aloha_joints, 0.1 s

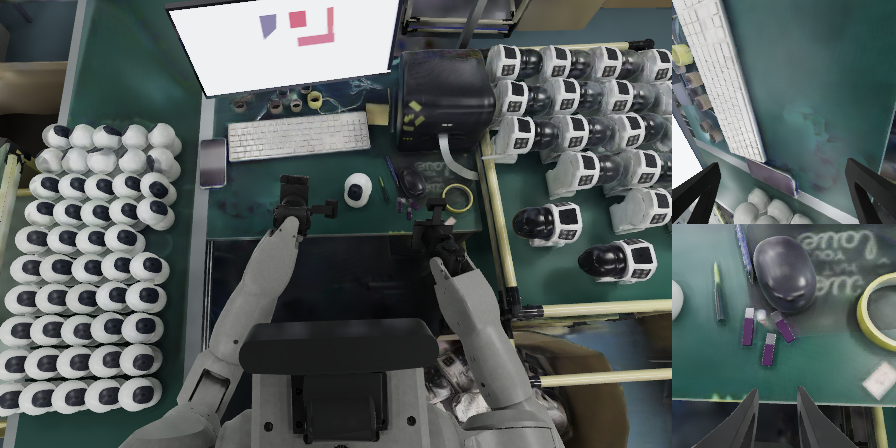R joints 17 -28 9 115 -48 -46 -26, 475 -254 35, 66 8 -75, 1 -99 -10, 28. L joints 3 11 -25 -114 -93 22 83, 528 84 124, 55 3 -83, -83 10 -54, 89. Camera 140 6 1165, 29 -2 -96, -4 -100 1
[0.059, 0.195, -0.439, -1.990, -1.621, 0.385, 1.442, 0.99, 0.298, -0.482, 0.153, 2.005, -0.831, -0.798, -0.452, 0.31]

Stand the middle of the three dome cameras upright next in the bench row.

[0.002, 0.227, -0.326, -2.036, -1.606, 0.442, 1.458, 1.00, 0.222, -0.410, 0.259, 1.940, -0.836, -0.772, -0.668, 0.25]
